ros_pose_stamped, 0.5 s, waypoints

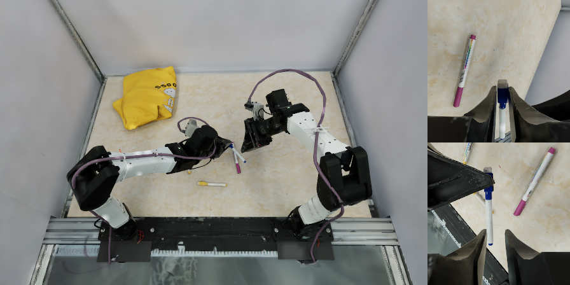R 257 -120 135, 9 69 -71, 46 -67 -59, 23. L 289 -51 116, 71 -41 -57, 37 -48 80, 12. Camera -186 -51 941, 50 5 -86, 1 -100 -5
right_pose: {position: {x: 0.2570, y: -0.1198, z: 0.1350}, orientation: {x: -0.903, y: -0.203, z: -0.130, w: 0.355}}
right_gripper: {position: 0.0232}
left_pose: {position: {x: 0.2889, y: -0.0507, z: 0.1159}, orientation: {x: 0.815, y: 0.351, z: 0.275, w: 0.370}}
left_gripper: {position: 0.0122}

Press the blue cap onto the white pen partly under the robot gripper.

right_pose: {position: {x: 0.3177, y: -0.1336, z: 0.1355}, orientation: {x: -0.928, y: -0.170, z: -0.161, w: 0.290}}
right_gripper: {position: 0.0238}
left_pose: {position: {x: 0.3039, y: -0.0532, z: 0.1110}, orientation: {x: 0.869, y: 0.194, z: 0.284, w: 0.357}}
left_gripper: {position: 0.0000}
